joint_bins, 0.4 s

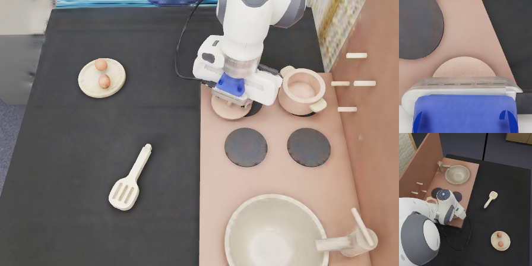R joints 61 30 -35 -136 33 165 69, 484 163 67, 15 -8 -98, -44 -90 0, 58. Camera 944 103 758, -46 -2 -89, -1 100 -2

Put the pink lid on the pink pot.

129 128 127 128 127 128 129 54
